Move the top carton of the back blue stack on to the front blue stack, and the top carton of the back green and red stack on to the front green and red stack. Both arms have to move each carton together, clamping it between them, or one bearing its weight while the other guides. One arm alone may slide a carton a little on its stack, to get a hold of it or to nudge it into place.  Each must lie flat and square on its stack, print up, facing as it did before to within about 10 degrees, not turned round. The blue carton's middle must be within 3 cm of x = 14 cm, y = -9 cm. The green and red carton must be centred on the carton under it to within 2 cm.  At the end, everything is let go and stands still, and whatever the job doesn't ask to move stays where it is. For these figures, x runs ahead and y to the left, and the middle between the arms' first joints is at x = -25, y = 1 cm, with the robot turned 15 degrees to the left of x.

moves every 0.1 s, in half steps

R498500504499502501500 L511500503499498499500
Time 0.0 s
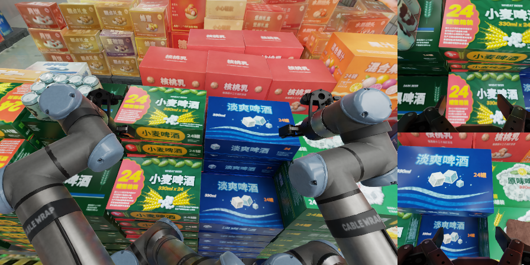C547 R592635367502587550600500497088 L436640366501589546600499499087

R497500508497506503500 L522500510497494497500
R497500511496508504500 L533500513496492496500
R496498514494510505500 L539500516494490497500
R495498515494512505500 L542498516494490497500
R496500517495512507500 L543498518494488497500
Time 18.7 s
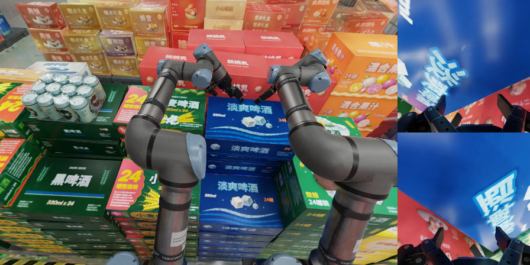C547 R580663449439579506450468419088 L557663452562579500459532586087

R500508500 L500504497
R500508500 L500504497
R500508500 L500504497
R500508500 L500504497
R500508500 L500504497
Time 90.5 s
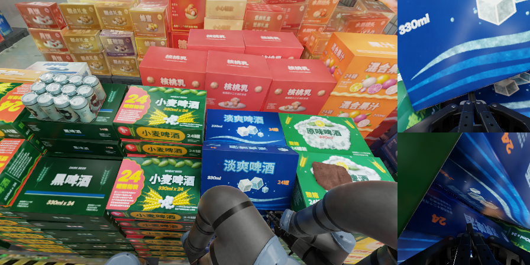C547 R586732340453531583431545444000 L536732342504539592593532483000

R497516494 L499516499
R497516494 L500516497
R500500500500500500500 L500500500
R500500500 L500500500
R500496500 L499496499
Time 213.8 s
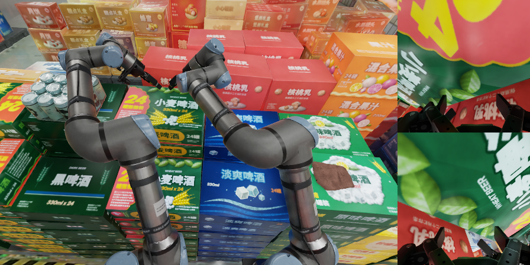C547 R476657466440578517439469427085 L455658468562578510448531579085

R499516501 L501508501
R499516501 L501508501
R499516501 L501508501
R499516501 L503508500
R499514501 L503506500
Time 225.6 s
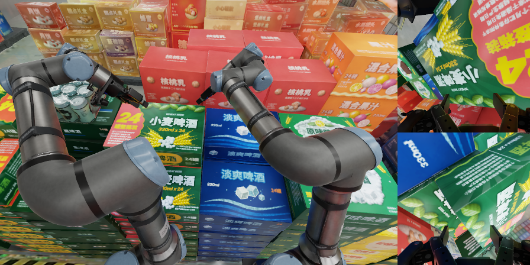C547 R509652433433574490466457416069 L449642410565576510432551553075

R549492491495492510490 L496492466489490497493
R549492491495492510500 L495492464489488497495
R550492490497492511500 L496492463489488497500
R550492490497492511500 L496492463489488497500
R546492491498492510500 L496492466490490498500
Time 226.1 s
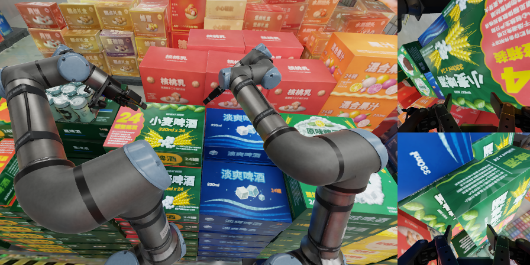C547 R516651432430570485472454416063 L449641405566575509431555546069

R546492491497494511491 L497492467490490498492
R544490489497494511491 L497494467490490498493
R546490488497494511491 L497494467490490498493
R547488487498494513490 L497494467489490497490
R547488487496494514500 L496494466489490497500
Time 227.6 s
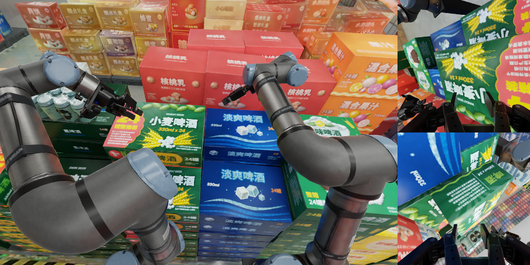C547 R535646425418553477489446416044 L448639392568573508428565525050

R542486481498500515500 L499496472490490498504
R539486478498500515490 L499496472490490498496
R539486475498502515490 L497496473489490497500
R540486472498502518490 L496498471489490497500
R541486471498504518490 L496498471489488497495
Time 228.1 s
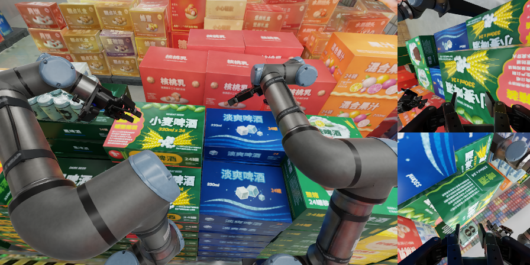C547 R541644422414545477493445417034 L448638388569572508428567518048

R541488471498504518500 L496498471489488497495
R541488471498504518500 L496498471489488497500
R541488471499504520500 L497498470489488497500
R532490476499502514500 L497498476492492497500
R530492473499504514489 L495498477492492497492
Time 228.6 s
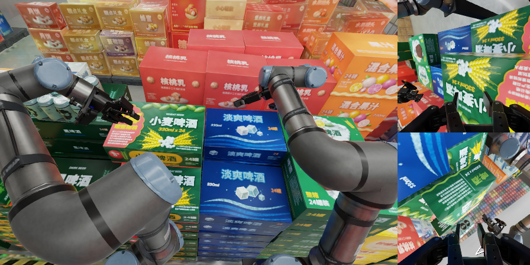C547 R547642418410537478497443418033 L447638384570571508429569510046

R528494472499506514489 L495498477490492495492
R529494466498506515489 L495498477489490497492
R529494463498508518490 L494498476487488495490
R530494462498508518500 L494500476487488495495
R532494460498508518500 L494500476487488495500
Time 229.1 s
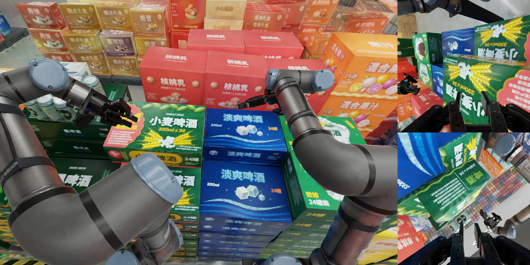C547 R551641413406529480499442419022 L446637381571570508430571502038

R529496463498508515500 L493500477489490497500
R526498460498508515488 L491500478489490497492
R523500460498510515489 L490500480489490497492
R521502457496510517488 L488500481487488495491
R519502456495512515490 L488500481487488495491
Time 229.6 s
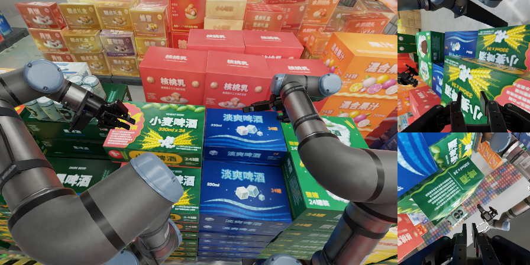C547 R554641407403520484501441419012 L445637378572568508432573494032

R518502454495512515500 L488500481487488495495
R518504454495512515500 L488502481487488495500
R516504455496512514500 L488502481489490497500
R514506455495512513490 L485502484489490497491
R511508455495512513490 L484502485489490497491
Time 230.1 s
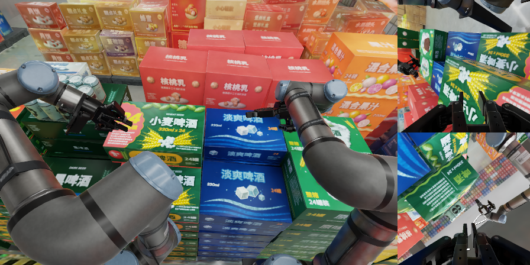C547 R557642401401512490501439421011 L443637376574567508434574485029

R507510454494514511490 L482502486487490495491
R504510453492514512490 L481504488487488495490
R502512452492514512500 L479504489487488495494
R502512452491514511500 L478504490487488495500
R502512452492514510500 L479504489487490495500
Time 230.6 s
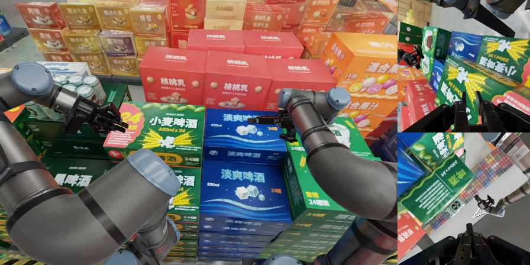C547 R557643394400506496499435424000 L440638374575566508437574477020

R499516455491514508500 L478504490487490495490
R497518455491514508500 L475504493487490495491
R495520456490514507500 L473504494487490495491
R492520456491514505500 L473506494487490495490
R492522456491514505500 L472506496487490495495
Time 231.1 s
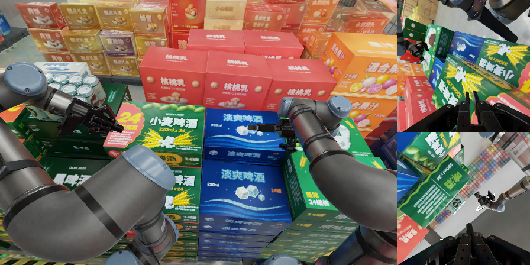C547 R556646387400502503496432427000 L437638374576564508441574469010

R491522457490514504500 L471506494487490495500
R489522456488514505500 L471506494489490497500
R490518463490512504500 L476504495490492495500
R489520464490512504500 L475506496490492495490
R488524465490512501500 L473508497490492495490
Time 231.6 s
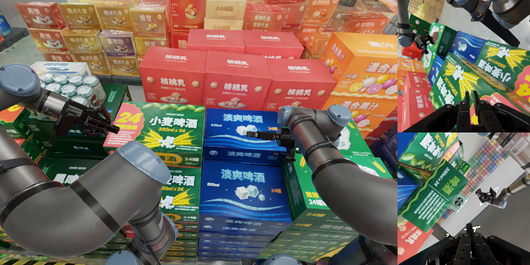C547 R555649381400500510493428431000 L433639373578563508444574462011

R485526465490512501500 L470508497490490495490
R483528464489512499500 L469510498490490495490
R482530465487512498500 L467510500490490495494
R482530465486510499500 L466510498487490495500
R482532465486510499500 L465510500487490495500
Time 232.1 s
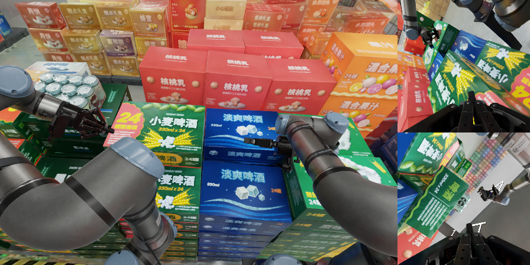C547 R552653376401500516489424436000 L428640373579561509449573455001

R485528468487510498500 L470508500490492495500
R483528469487510498500 L467510500490492495499
R481530474487510495500 L467512500490490495499
R480534475486510496500 L463514501489490494499
R479536473485510495500 L463516501487490495499
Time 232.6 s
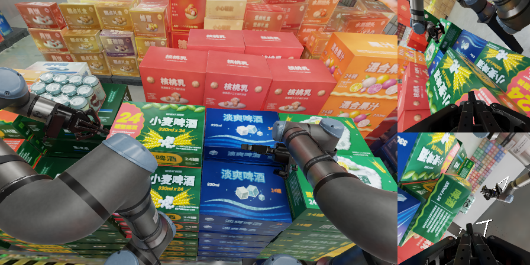C547 R550658372402503521485419443000 L424642373580559510453572449001

R479538473485510495500 L462516502487490495499
R479538473485510495500 L462516502487490495499
R480536475485510495500 L462516502489490494499
R478536479485510495500 L462518502489488494499
R478538482483510494500 L460520504488488492499
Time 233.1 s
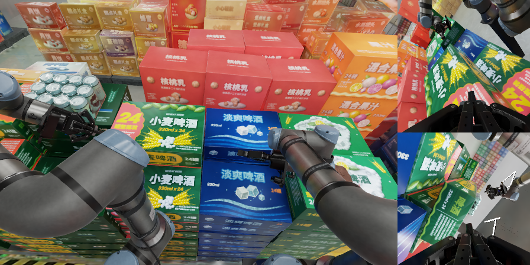C547 R546663369404508526480415450000 L418644374581557511458570442001

R477540483483510494500 L460522504488488492499
R477542486483512494500 L457524504486488494499
R477542486482512492500 L456524505486488494499
R477542486482512492500 L456524505486488494499
R476542489482512492500 L457526506486486494499
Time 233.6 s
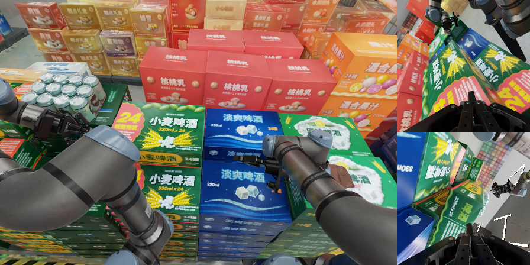C547 R543669367406514530474412460000 L412648375583555512465567435001

R476542492482512492500 L459528505486486494499
R476542495482512492500 L460530507486486494499
R476542495482512492500 L461530508488486492499
R476542497482512492500 L461532508488486492499
R479538498485512492500 L466528507488486492499
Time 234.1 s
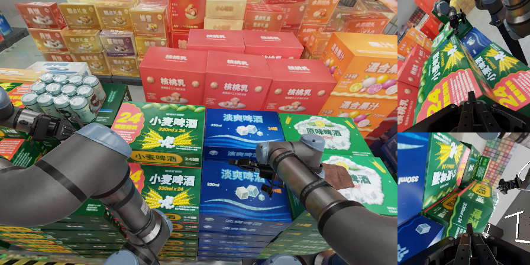C547 R539675367409521535468410470000 L406652376584553514472563428001

R479538500485514492500 L467530508488486492499
R477538505482514492500 L470530508486486494499
R476538509482516492500 L470534508485484492499
R475538512481518493500 L471536510485484492499
R477536510482518492500 L471536510485484492499
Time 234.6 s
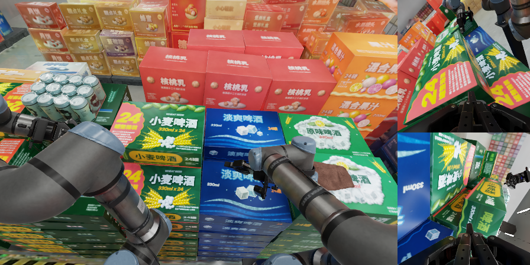C547 R536681368412528539463409481000 L402657377585551516480559421001

R475534514482520495500 L474536510485484492499
R474530519483522496500 L475538512483482491499
R471528521482522498500 L478540512483482491499
R469526525482524498500 L480542513482480489499
R475520520486520499500 L484534512486484491499
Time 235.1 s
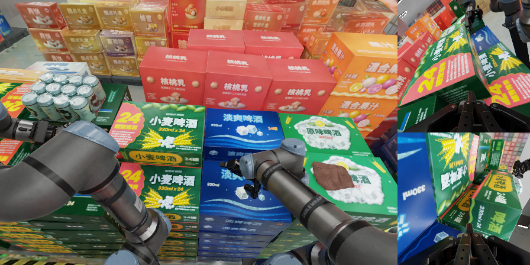C547 R531686371418534546459409494000 L398662379585548520490552415001

R475516523487522501500 L487536512486484491499
R472510526487524504500 L489536512486484491499
R470508530487526506500 L489538512485482489499
R469504531487528506500 L491540514482480489499
R466500531487528509500 L492542515482480489499
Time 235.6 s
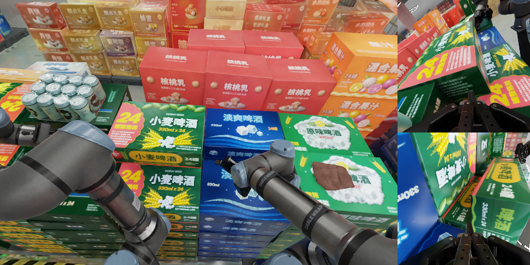C547 R527687375424536554461408506000 L396668381586546524500546411001

R466494531487528512500 L495544515481478488499
R465490529488528514500 L498544515481478488499
R466488528489528515500 L498542515481480488499
R475490520472530528500 L501542516481480488499
R485494513457534542500 L503544516481478488499
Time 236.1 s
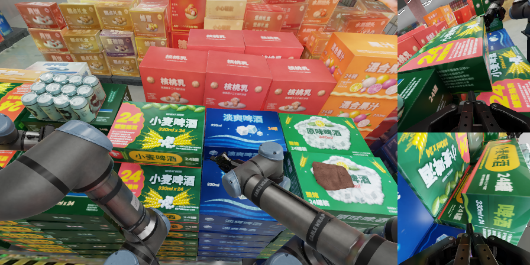C547 R522686379429535562470407519000 L396674383586543529513536408001

R493496507442536555500 L505544517479478486499
R497498503444532554500 L506540516484480488499
R500500500436532558500 L509540516482480486499
R500500500432534562500 L511540515482480486499
R500500500426536567500 L512542516481478485499
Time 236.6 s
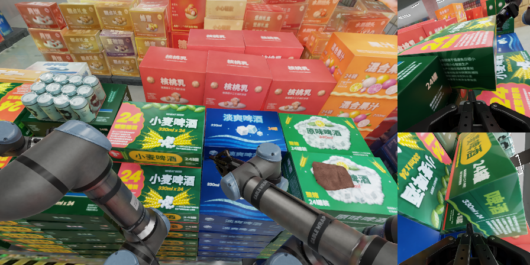C547 R521686380431534563503414550000 L397680386585540534525526407001

R501500499435532559500 L511536515484482488499
R500500500433532560500 L513536515482480486499
R500500500430534563500 L515536513481480485499
R500500500426536567500 L516538515481478485499
R501500499436532558500 L515534513482482486499
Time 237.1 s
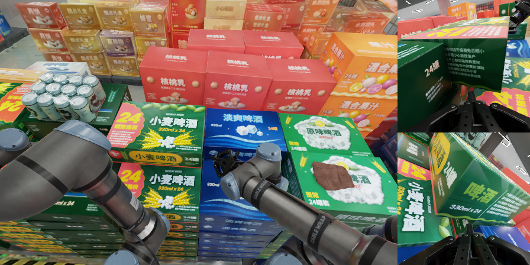C547 R521686380430534563538444573000 L399685388584537539536514408001

R501500499433532560500 L518534514482482486499
R501502499430534563500 L518534514481480485499
R501500499427536566500 L521536514481480485499
R501500499436532558500 L519532512484482485499
R497508503454520542500 L517526509488488489499
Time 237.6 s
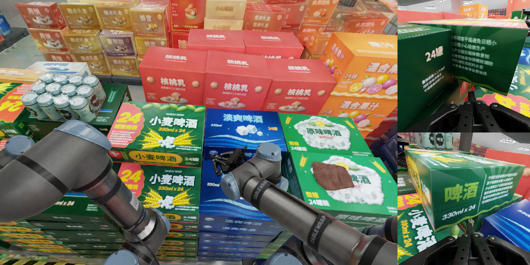C547 R521686380430534563563488577000 L402691390583535544546503411001

R495516507472508526500 L514520506493492493499
R491522511485500513500 L511516506497496497499
R489524512493496507500 L510514505
R489524512497494503500 L510512505
R491522511499492501500 L508510503
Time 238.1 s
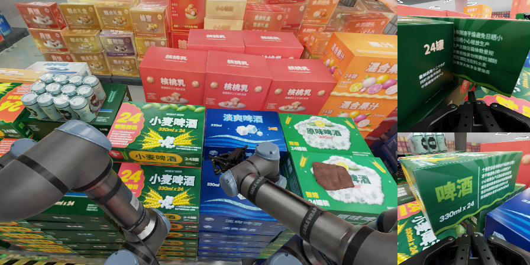C547 R520689381428535561565500576000 L403693391583534545548500412001

R491520511500492500500 L507510505
R492518510500492500500 L506510503
R494516508 L506508503
R494514508 L506508503
R495514507501496501500 L504506502
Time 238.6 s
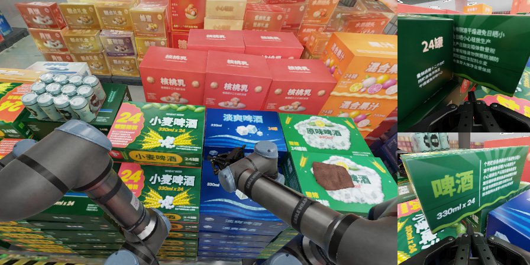C547 R519691383426535558562500578000 L404694391582534545548500412001

R495512507 L504506502
R494512505501496501500 L504506502
R496510504 L504506502
R496510504500496500500 L504506502
R497508503 L504504502
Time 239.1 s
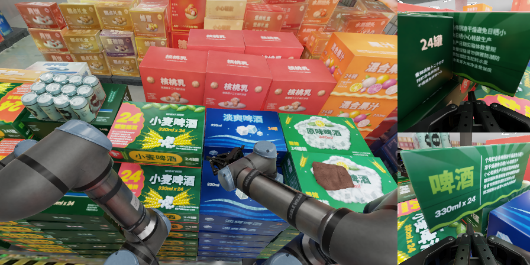C547 R518693383425534557561500580000 L405695392582534545548500412001

R498508504 L503504500
R498508504500496500500 L503504500
R498506504 L503504500
R498506504 L503504500
R497506503 L503504500
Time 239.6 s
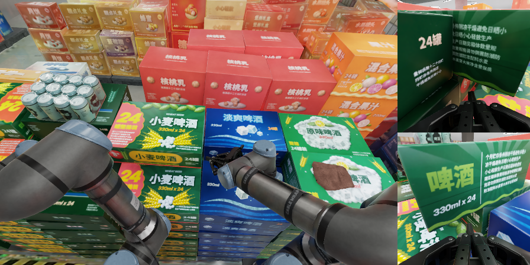C547 R518694384424534556559501581000 L405695392582534545548500412001

R497506503 L501504501
R497508503500498500500 L501504501
R497508503
R497508503500496500500 L501502501
R498506504
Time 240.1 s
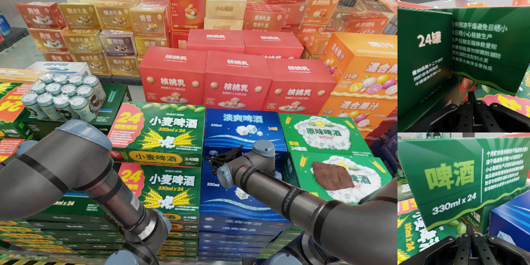C547 R517695384424534555558501581000 L405696392582534545548500412001

R500504503
hold
hold
hold
hold
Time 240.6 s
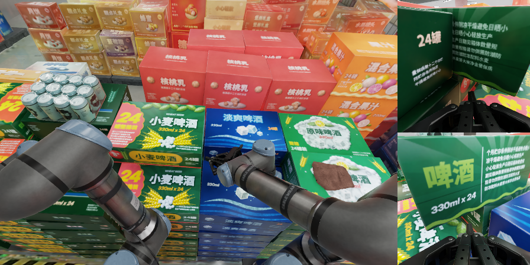C547 R517696385423534554558501582000 L405696392582534545548500412001

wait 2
R491504505 L511504503
R482508510 L521508508
R478510512 L525512510
R472512514 L533512513
R468512515 L538512515
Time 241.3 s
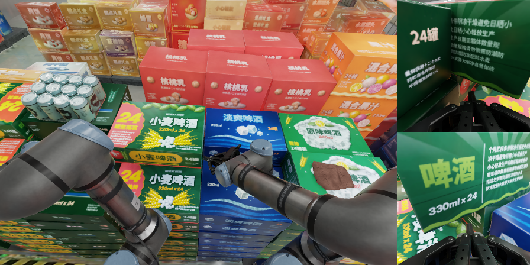C547 R515697386423534554558500582000 L408697393583534545548500412001

R471510516 L535510514
R472506514 L533506513
R474504513 L529504511
R481498509 L521498508
R487492506 L515492505
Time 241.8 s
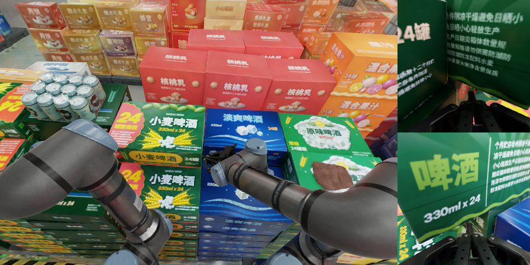C547 R511698388423534554558500582000 L413699395583534545548500412001

R493486504 L508484503
R496482501 L506480500
R499480499 L503478500
R499480499 L501480499
R498484491 L500484494
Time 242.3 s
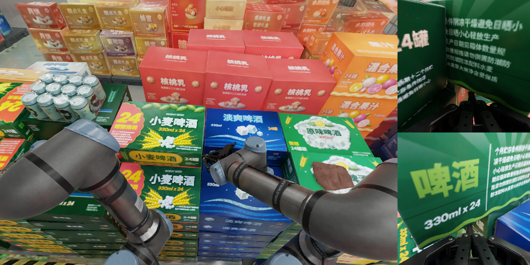C547 R511696388423535554558501582000 L414697395583534545548500412001

R496488487 L502486487
R493490477 L503486476
R490492468 L503488468
R490494471 L504492472
R490496466 L504494466
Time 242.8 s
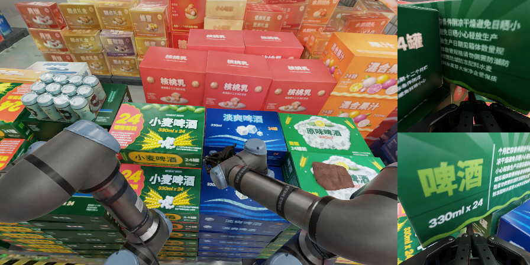C547 R511696385424535554558501581000 L414696392582534545548500412000

R490494463 L505496463
R490494468 L507496464
R489494467 L507494464
R488492463 L506494468
R486494467 L506496471
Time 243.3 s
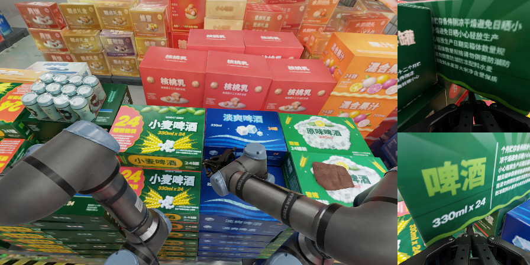C547 R510697381424536554558501581000 L414697389582534545548500412001

R488494475 L507498469
R488500481 L507502469
R488508487 L508508479
R489506499 L507508496
R490504507 L510508505
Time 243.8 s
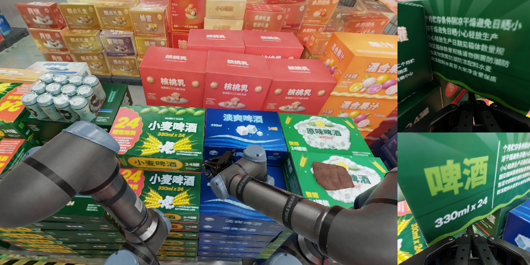C547 R510697380424535554558500581000 L414698387582534545548500412001

R491502514 L508504515
R495498521 L506502522
R497496524 L504500526
R499496525 L503498527
R500496524 L500498524
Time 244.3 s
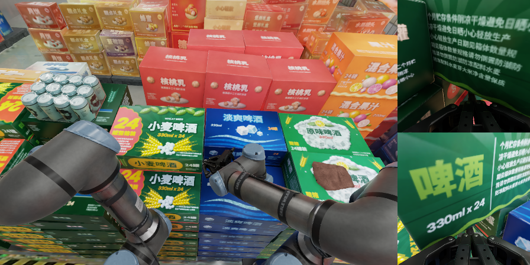C547 R509698383423535554558501582000 L415698389583534545548500412001

R499496523 L502498523
R500494521 L502498520
R499496520 L501498518
R499494517 L502498517
R499496517 L501498516
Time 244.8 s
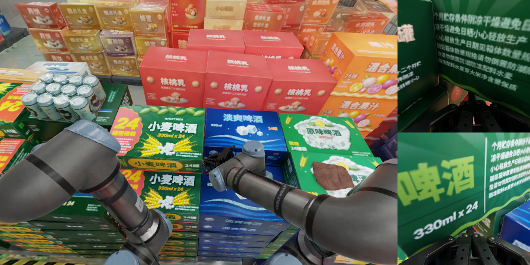C547 R509698385423535554558501582000 L415698392582534545548500412001

R499494514 L501498516
R499494514 L501498513
R499494511 L501498513
R499494511 L499498511
R499494511 L501498510
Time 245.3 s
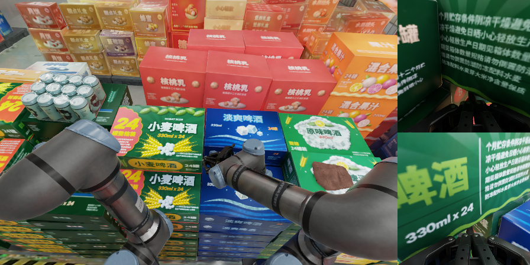C547 R509698387423535554558501582000 L415698394582534545548500412001

R498494510 L500498508
R498496510 L500498508
R498496510 L501498510
R498496510 L501498510
R498494510 L501498510
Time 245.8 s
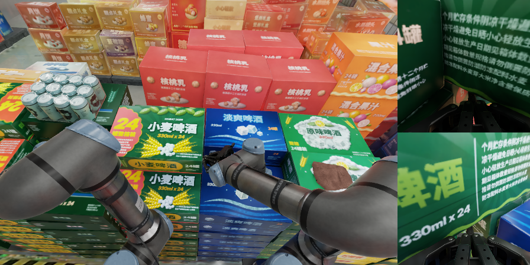C547 R509698388423535554558501582000 L415698395582534545548500412001

R499494511 L501496510
R498494510 L500496508
R498494507 L501498504
R499496501 L501498501
R499496501
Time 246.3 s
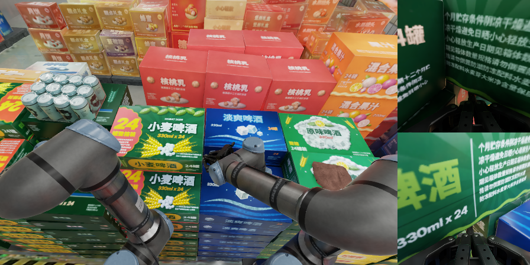C547 R510698389423535554558501582000 L415698396582534545548500412001

R497496500
R497496500
R499496501
R500500500 L500500500
hold
R501500499
R504500499
R506500497
R506500497
R504500499
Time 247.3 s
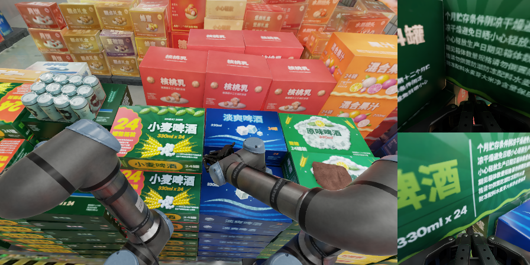C547 R510698389423534554558500582000 L415698396582534545548500412001

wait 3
R504500504 L499502499
R504500513 L499504499
R505500517 L497504500
R503502519 L497506500
R504502513 L497506500
